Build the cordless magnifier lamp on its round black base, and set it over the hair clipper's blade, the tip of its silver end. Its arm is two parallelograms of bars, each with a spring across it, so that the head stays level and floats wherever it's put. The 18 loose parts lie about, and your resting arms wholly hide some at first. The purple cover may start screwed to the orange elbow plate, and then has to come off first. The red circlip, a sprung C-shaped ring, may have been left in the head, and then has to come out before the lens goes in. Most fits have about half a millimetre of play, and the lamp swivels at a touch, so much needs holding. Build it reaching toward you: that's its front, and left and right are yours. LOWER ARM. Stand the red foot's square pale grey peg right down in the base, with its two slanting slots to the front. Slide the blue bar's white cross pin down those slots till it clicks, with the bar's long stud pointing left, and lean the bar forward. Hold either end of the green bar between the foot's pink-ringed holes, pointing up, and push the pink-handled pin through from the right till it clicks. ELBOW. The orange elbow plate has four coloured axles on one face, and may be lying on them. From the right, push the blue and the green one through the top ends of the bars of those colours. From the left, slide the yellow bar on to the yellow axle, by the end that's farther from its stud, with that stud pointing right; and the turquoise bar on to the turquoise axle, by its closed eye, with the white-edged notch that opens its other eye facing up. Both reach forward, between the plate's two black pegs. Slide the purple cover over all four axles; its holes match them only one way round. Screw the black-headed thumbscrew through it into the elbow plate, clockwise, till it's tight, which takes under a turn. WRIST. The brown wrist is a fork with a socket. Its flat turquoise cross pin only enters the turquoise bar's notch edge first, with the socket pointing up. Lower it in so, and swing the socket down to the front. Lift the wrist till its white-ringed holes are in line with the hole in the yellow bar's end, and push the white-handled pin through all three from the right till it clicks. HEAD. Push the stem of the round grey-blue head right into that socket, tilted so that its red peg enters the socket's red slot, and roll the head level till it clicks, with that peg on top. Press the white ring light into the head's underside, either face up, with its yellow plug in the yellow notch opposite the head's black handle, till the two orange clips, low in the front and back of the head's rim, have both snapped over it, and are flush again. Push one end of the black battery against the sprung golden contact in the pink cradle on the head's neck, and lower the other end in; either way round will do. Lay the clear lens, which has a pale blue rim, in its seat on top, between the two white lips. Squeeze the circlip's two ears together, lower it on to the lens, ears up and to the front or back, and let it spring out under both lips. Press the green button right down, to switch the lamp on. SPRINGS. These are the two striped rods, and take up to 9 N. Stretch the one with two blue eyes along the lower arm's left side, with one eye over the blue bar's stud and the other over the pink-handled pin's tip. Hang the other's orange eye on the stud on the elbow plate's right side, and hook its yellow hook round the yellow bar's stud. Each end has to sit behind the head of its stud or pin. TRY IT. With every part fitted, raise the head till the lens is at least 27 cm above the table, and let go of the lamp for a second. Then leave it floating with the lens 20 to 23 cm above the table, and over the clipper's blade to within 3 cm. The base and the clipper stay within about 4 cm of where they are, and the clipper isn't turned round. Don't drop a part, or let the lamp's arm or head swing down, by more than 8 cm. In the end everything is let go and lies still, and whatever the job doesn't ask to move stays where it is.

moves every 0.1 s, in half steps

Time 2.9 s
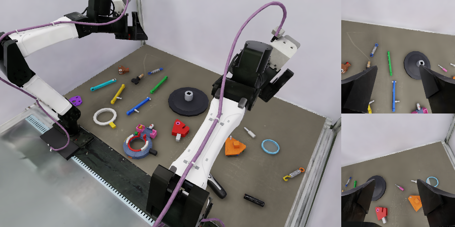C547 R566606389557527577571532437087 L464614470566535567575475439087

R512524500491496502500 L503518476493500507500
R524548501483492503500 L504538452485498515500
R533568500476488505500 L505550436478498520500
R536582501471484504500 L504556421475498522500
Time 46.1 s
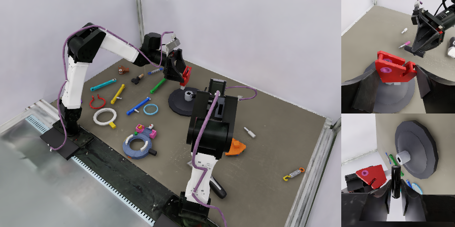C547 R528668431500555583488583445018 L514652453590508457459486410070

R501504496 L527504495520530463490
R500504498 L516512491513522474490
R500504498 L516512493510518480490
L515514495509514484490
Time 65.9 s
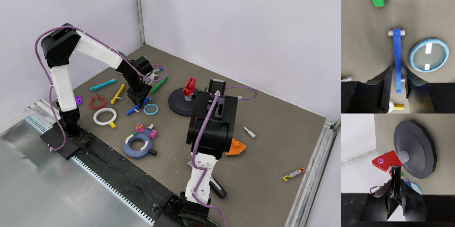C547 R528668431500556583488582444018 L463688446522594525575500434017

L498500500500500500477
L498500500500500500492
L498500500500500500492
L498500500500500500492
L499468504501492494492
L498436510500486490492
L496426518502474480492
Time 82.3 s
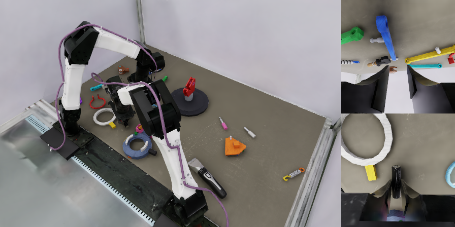C547 R447693418475587543585499552018 L457680465483596524420500440036

R503514495
R504514493
R506514491
R506514491
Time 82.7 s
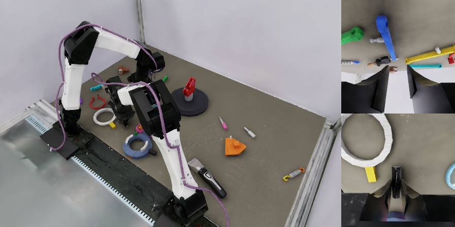C547 R447693419474586544585499552018 L457680465483596524420500440036

R506512491
R506512491
R506512491
R506512491
R506510491
R504508493
R503504496
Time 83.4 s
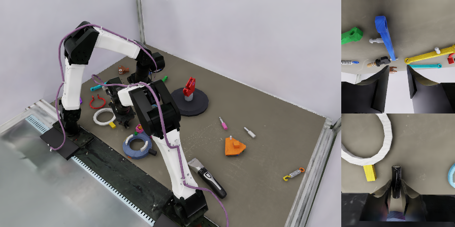C547 R448695418475587543585499552018 L457680465482596523420500440036

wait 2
L488472498500488492500
L476444497501480484500
L472430496502474480500
L464406495503468476500
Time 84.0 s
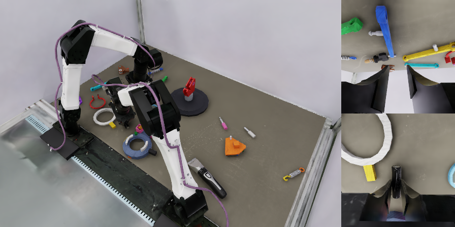C547 R448695418475587543585499552018 L455675466486596523424504435036

L464398489501466474500
L468410485499468475500
L472404486499466473500
L476396489502464470500
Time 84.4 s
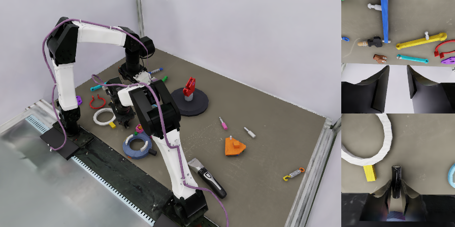C547 R448695418475587543585499552018 L449664465492597521434511425036

L480402490502468472500
R502500498500500498514 L474398487502466470500
R502500498500500498514 L471398484500466469500
R502500498500500498513 L473406484500468471500
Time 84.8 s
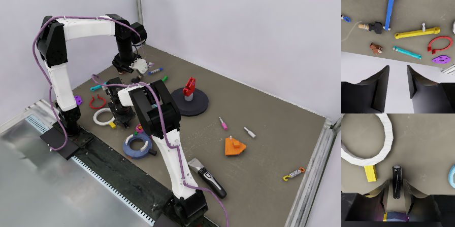C547 R447694418474587543585500552030 L445652465500598522448518417036

R507474495 L469394483500464469500
R511450494498500500500 L465384481501460465500
R525436515500498500500 L464380478499460465500
R538424536502496502500 L460380476499460465500
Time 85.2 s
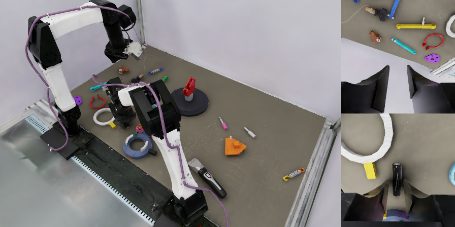C547 R450694416476589539585500552030 L439635465511596524469527409036

R534416552507494506500 L467400473498466469500
R537418581513492509500 L479436473498476479500
R535432589514490509500 L491466476497486487500
R526446585513486509500 L498480481498492491500
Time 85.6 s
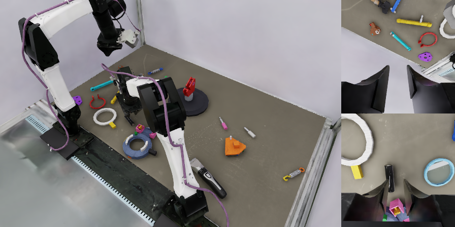C547 R456687427474586544586500552030 L436629464513596524478527406036

R528466585511484506500 L502480488500494490500
R530484582507484504500 L504480493502496490500
R528488573505484503500 L505480495502496490500
R531482580507484506500 L505480497504496491500
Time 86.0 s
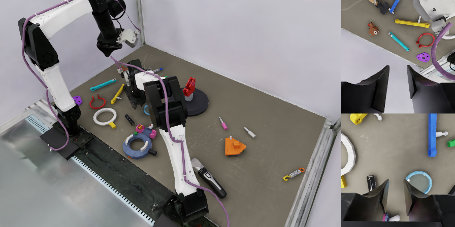C547 R462687439471585545584500554030 L436629463514596523479526406036

R529476579509482506500 L503482496504498493500
R527474577511482506500 L500488498
R517476555509486506500 L500496500
R512478541507486506500
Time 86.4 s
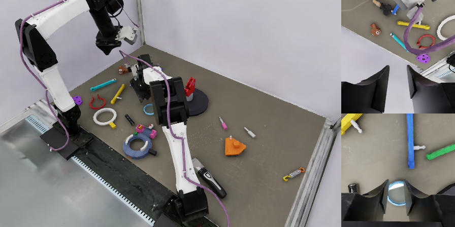C547 R467687449468583546582500557030 L436626462517595525481528406036

R507476536505486505500 L502504502
R508474542507488506500 L502504502
R506474540507488506500 L502504502
R510478531505490503500 L502504502
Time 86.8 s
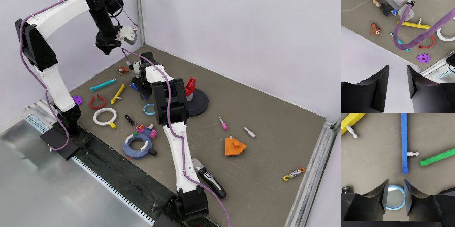C547 R469687454465582546580500560030 L436626462517595525481528406036

R511478527505492503500 L502504502
R507478524505492503500
R503476525505492505500 L500504502
R505476527505492505500 L500504502
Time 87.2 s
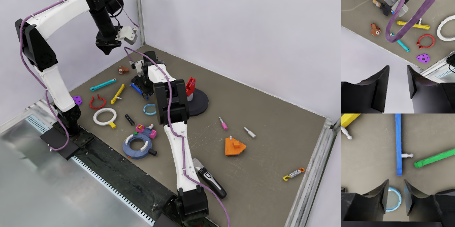C547 R470687456465581546580500560030 L436626462517595525481528406036

R503476523505492505500
R503478515504492503500
R500478508504492503500
R496476509505494503500
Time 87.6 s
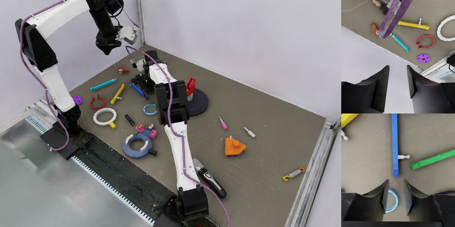C547 R471688458465581546579500561030 L436626462517595525481528406036

R496474509505494503500
R496474509505494503500
R496476509505494503500
R498484508504496503500
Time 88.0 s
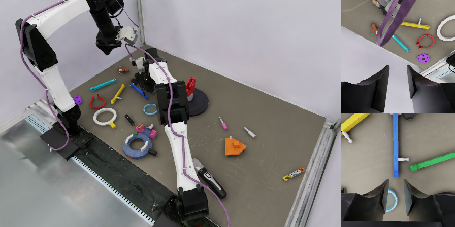C547 R470685459462580547578500563030 L436627462517595525481528406036

R502496502
hold
R502506498
R500504498
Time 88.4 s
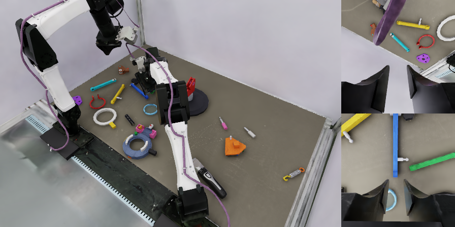C547 R471685459462580546577500563030 L436627462517595525481528406036

hold
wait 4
R491514502
R485526503
R483536503
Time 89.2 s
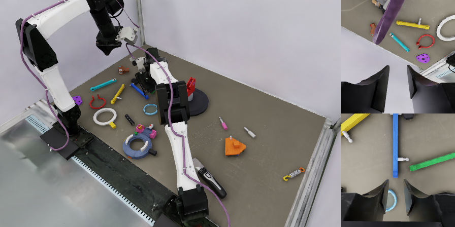C547 R471685459462580546577500563030 L436627462517595525481528406036

R487540505500500500500
R487536502
R487534502
R487532502
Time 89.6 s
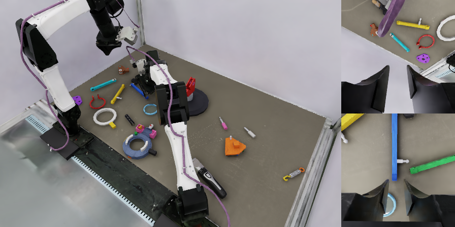C547 R470689460462580547577500563030 L436627462517595525481528406036

R485532501
R486530499
R486530499
R486532497
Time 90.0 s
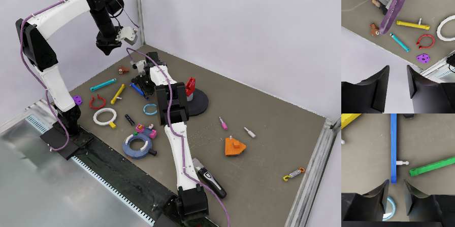C547 R470691461462580547577500563030 L436627462517595525481528406036

R486530497
R486526497
R487522495
R487518495
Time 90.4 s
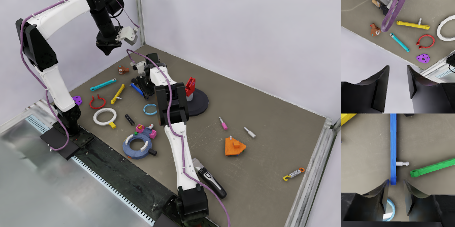C547 R470692461462580547577500563030 L436627462517595525481528406036

R487516495
R487514495
R489514496
R493512496
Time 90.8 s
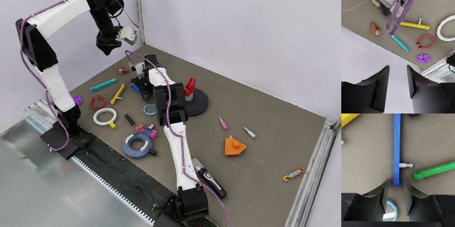C547 R468694460461580546577500564030 L436627462517595525481528406036

R500506500
R506504501
R506502501
R506500501
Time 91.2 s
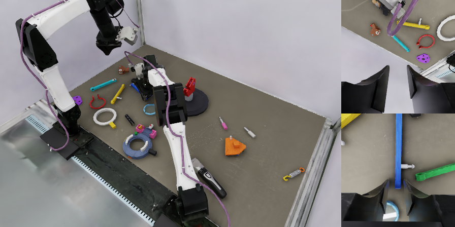C547 R468694460461580546577500564030 L436627462517595525481528406036

R506500501
R504500499
R504500499
R504502499
R504500499
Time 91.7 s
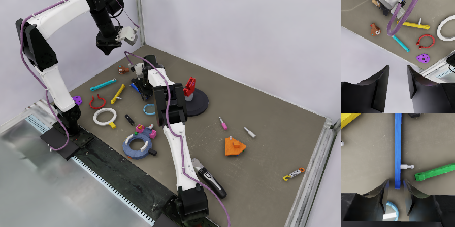C547 R468694460461580547577500564030 L436627462517595525481528406036

R504500499
R502500498
R502500498
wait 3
R500500498500500500469
R501500496500500500469
R501500496500500500480
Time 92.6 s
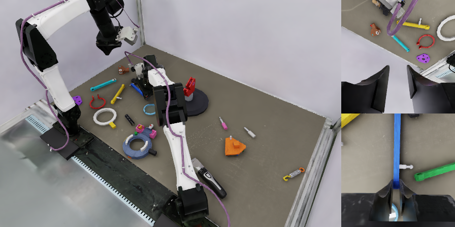C547 R468694461462580547577500563011 L436627462517595525481528406036

R499500496500498500490
R499500496498498500490
R499502496498498500490
R500480498
R500458500500500500490
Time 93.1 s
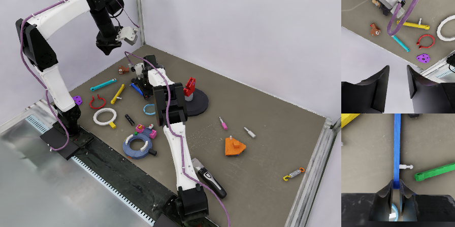C547 R468694460462580547577500563011 L436627462517595525481528406036

R507434485504494493490
R514412472509486486490
R515414478513486486490
R522408464518480479490
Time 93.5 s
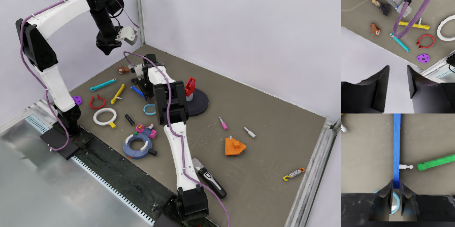C547 R471691455465583542575498566011 L436627462517595525481528406036

R522404464528474475490
R526410454533470470490
R522402464541464468490
R517398475545462468490
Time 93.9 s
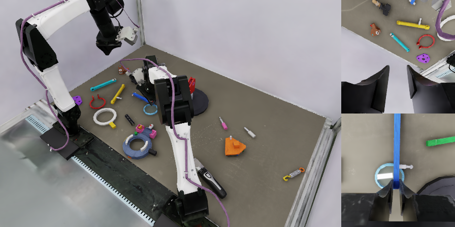C547 R477687442472587540564486575011 L436627462517595525481528406036

R520400482548462467490
R522406480546462466490
R523412476544464466490
R520414480541464468490 L520510480490504498500
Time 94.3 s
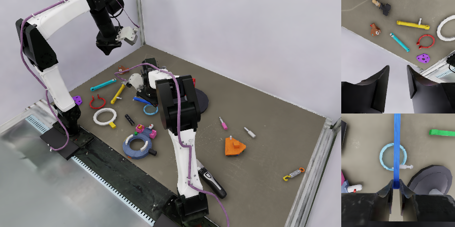C547 R483680432479587545544467583011 L436627462517595525481528406036

R515416485541466470490 L541520459480510496500
R511422494538472475490 L552526447475512495500
R512426492535472477490 L565532430467514493500
R513428488535472477490 L565534421460512494500
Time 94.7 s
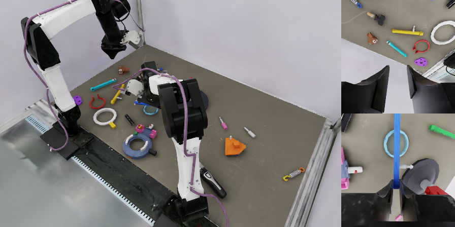C547 R486676426483585550530456585011 L443630458519597516474521406036

R510432490533474478490 L556530424462510494500
R509428486533474478490 L557528420458510494500
R509424487533474476490 L559526418459510492500
R508432489531476480490 L555520421461508492500
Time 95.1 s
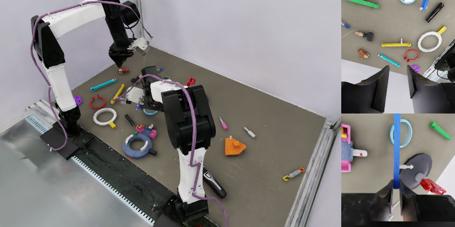C547 R489672420487583554514448584011 L451636451521598500468507406036

R511432486531474478490 L560520416459510492500
R511432484531474476490 L560520414457510491500
R509438486531476478490 L555516419461508492500
R509436484531474478490 L560516416459510492500
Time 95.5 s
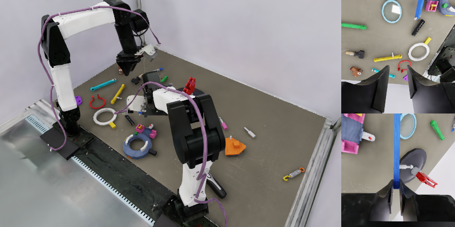C547 R493668413489581558498442581011 L459640443522596484462493408036

R511434484531474478490 L562516415459510492500
R511440486529476479490 L559512420461508492500
R512438482529474477490 L564512417459510492500
R510438480529474475490 L568510418457510489500
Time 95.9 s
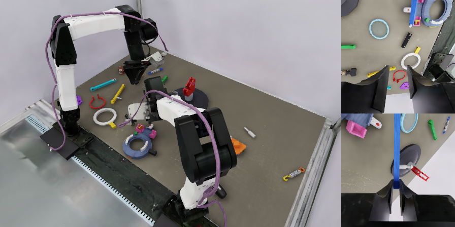C547 R496664407491578562483437576011 L466645434521592468456479413036

R510444482527476477490 L565506423462508488500
R503448496524482484490 L567508420460508488500
R496456511518490491490 L567508420460508488500
R492466519515494495490 L565506421459508490500
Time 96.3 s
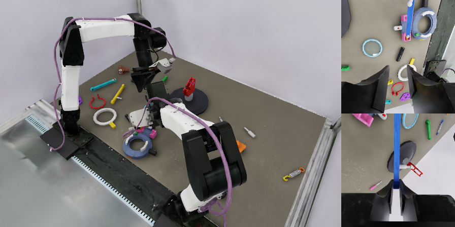C547 R498660403492575566472435570011 L474650427520586453451468419036

R490470518513496498490 L552498437467506491500
R490472518512498500490 L540496445473504492500
R490472518512498500490 L533494449479502492500
R491472516512498500490 L529496449481500492500
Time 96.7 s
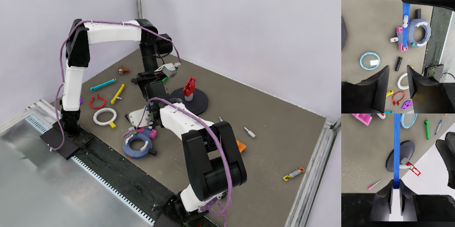C547 R497659404492574567470434569011 L479652422521582446447463423036

R493476515510498502490 L527502448481500494500
R496480511508500502490 L520506451482500498500
R496484507 L515504456482500500500
R499486506 L514504460482500500500
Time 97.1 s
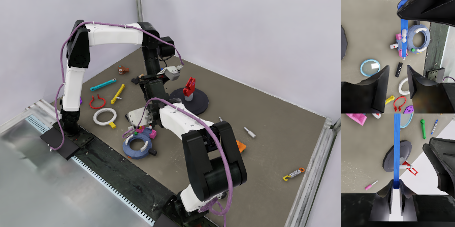C547 R497658405491572569470432567011 L482654419522580444445463425036

R499488504 L510506459481498502500
R499490504 L510506459481498502500
R499490504 L508502461483498503500
R500494502 L507498465484500501500
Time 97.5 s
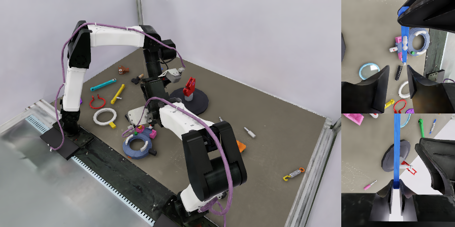C547 R496657406491571570470431566011 L483655417522579443445462426036

L504496468485500503500
L502494470485498503500
L502494472485498503500
L500492471485498503500
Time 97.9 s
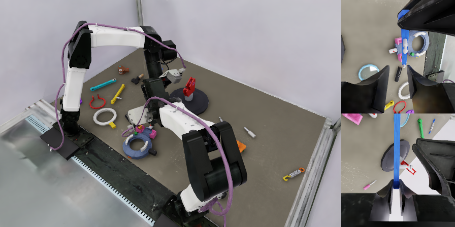C547 R496657406491571570470431566011 L483655416523578442445461426036

L499492473487500502500
L498496481491500502500
L496498489493500503500
L496500497
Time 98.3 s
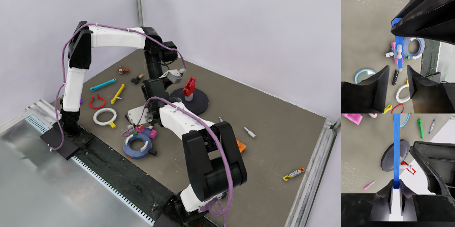C547 R496657406491571570470431566011 L484655414523575438445457428036

hold
L496500501
L495498503
L497498504
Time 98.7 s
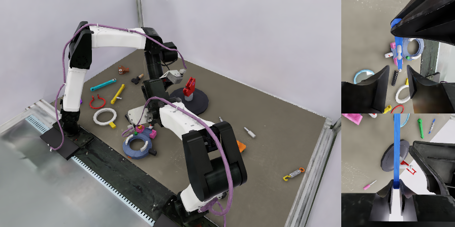C547 R496657406491571570470431566011 L484655414522575438446456428036

L497498504
L499498504
L499498504
L501500504
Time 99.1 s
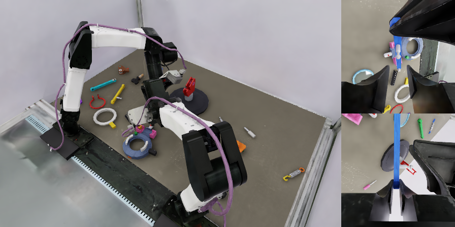C547 R496657406491571570470431566011 L483655413522575437446456428037

L501500504
L503510495
L505518487
L506524481504498501500
L509522477
L513516478505500495500
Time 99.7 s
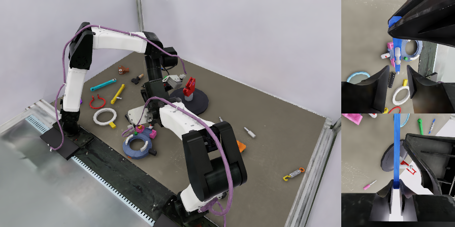C547 R496657406491571570470431566011 L483659411519575436448453429037

L513508486506500493500
L514504491506500491500
L514502491506500491500
L513506486506500493500
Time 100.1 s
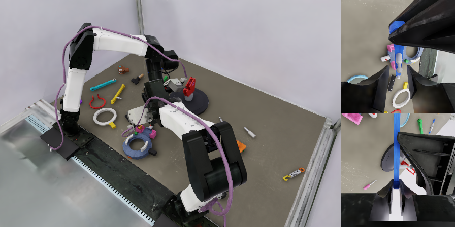C547 R496657406491571570470431566011 L483661409519575437449453428037

L513504486506502493500
L512500490506502491500
L511496494506502491500
L507496497506500493500
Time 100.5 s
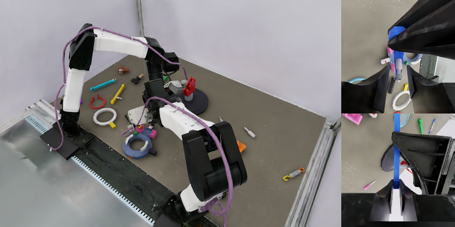C547 R496657406491571570470431566011 L484663408519575437448453428037

L507494497506500493500
L507492497506500493500
L507492497506502493500
L507490497506502493500
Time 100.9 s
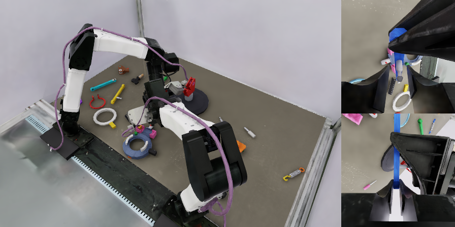C547 R496657406491571570470431566011 L484663408520575437448454428037

L504490501505502495500
L502492502505500497500
L499498504
L499502504
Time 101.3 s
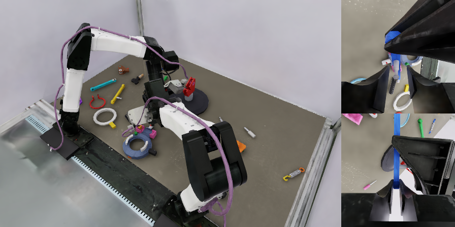C547 R496657406491571570470431566011 L485661408522576438447456428037

L500504502
hold
hold
L500502500500500500464
